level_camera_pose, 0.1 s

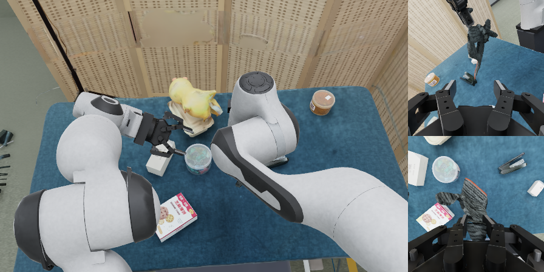R 85 867 428, -3 100 0, 100 3 -6, 26. L -73 923 502, 88 45 -13, -36 48 -80, 60. Camera 1181, -1 87 49, 100 2 0
R521717357497600500600503494026 L482731375588545487464548420060

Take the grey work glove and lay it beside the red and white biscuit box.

R522718361500600500600500495000 L482731378591541489467552421060
